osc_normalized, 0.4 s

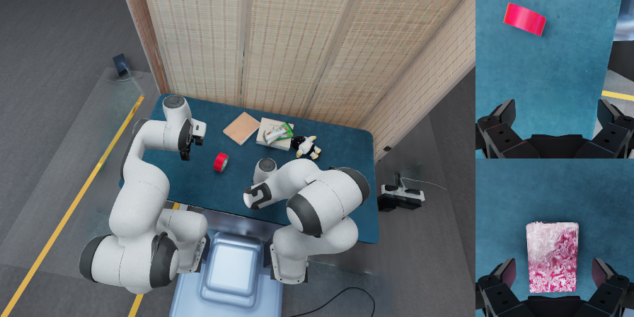R 263 -87 52, 0 0 -100, -98 -21 0, 78. L 334 253 314, 1 1 -100, -100 0 -1, 85. Camera -169 12 1244, 46 2 -89, 9 -100 2

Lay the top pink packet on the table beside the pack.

[0.003, 0.000, -0.115, -0.001, 0.002, 0.004, -0.70, 0.000, 0.000, 0.000, 0.000, 0.000, 0.000, -1.00]
